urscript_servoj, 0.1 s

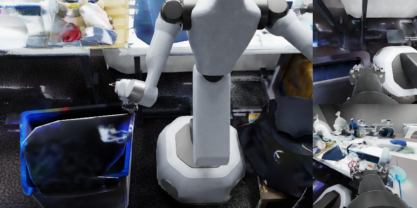R joints -132 50 109 123 51 -36 -55, 292 -434 245, 72 33 -61, 40 -91 -2, 90. L joints 116 -70 -49 -94 -10 30 23, 37 410 -258, 22 -8 -97, -5 -100 7, 33. Camera -1196 311 1385, 62 -2 -79, -3 -100 0
servoj([-2.3026, 0.8693, 1.8937, 2.1454, 0.8832, -0.6309, -0.9685]) # right
rq_move(0) # right
servoj([2.0267, -1.2233, -0.8536, -1.6339, -0.1811, 0.5255, 0.4032]) # left
rq_move(160) # left

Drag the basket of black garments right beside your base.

servoj([2.0132, -1.2407, -0.8357, -1.6628, -0.1795, 0.5257, 0.4083]) # left
rq_move(167) # left
